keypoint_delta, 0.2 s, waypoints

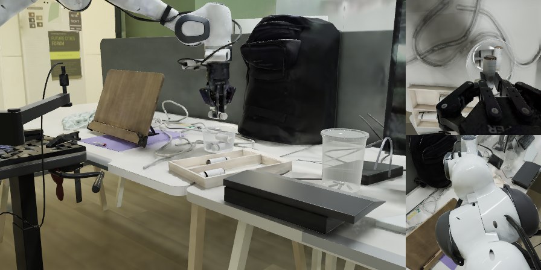R 50 210 1342, 1 100 -1, 80 0 60, 23. Camera 337, 0 21 98, 100 0 0

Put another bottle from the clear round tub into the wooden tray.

R477493463519500513476500494
